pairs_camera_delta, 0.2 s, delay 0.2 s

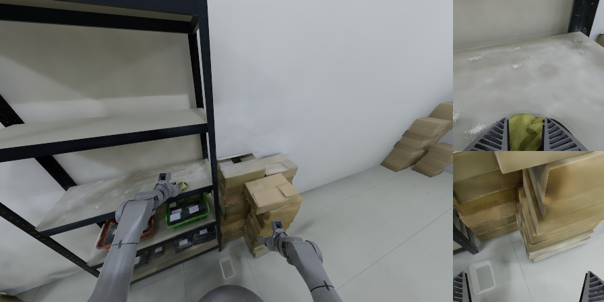R 252 522 773, 0 48 87, 100 0 0, 119. L -302 205 813, 0 4 100, 100 -1 0, 34. Base. Camera 636, 0 -85 -53

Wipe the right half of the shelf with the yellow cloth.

R: position x=+0 y=+0 z=+0 rotation rx=-0.1 ry=+0.0 rz=+0.0 grip=-1 | L: position x=-20 y=+4 z=-6 rotation rx=+0.0 ry=+0.1 rz=-0.1 grip=+1 | base forward=+0 left=+0 turn_left=+0.0
